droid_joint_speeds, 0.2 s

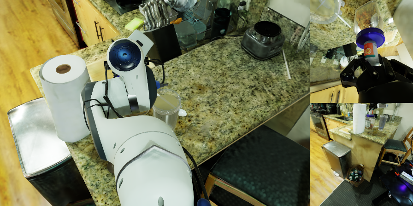R joints -6 22 11 -92 -10 158 6, 828 62 228, 72 5 -69, -8 100 0, 51. Camera 155 9 824, 64 -4 -77, -7 -100 -1

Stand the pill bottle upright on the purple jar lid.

[0.01, 0.01, -0.01, 0.02, -0.01, 0.00, 0.01, 0.70]
